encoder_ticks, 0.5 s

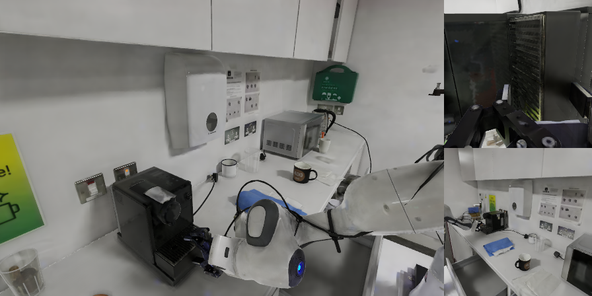R joints -90 -46 121 -104 -84 170 47, 624 457 77, 90 4 -43, -43 0 -90, 71. Camera 230 783 594, 60 -72 -35, -76 -64 0
1019,1527,3419,869,1092,3984,2580,71

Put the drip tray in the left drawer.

1042,1506,3408,856,1058,3985,2625,70
